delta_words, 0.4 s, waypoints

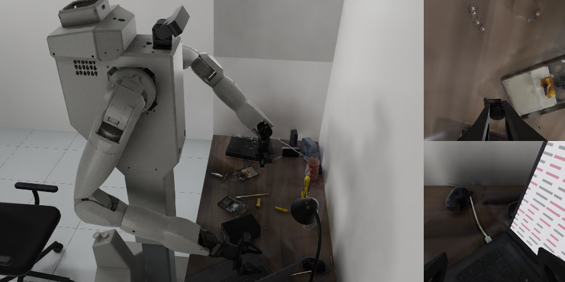R 175 1219 982, 93 35 -10, -11 0 -99, 89. L 257 1257 1628, 0 100 0, -99 0 -12, 15. Base. Camera 1334, 0 56 83, 100 0 0

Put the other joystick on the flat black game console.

R right 0 L right 13 up 7 away 88 tipaway 1 ccw 5 close 3 B500500500
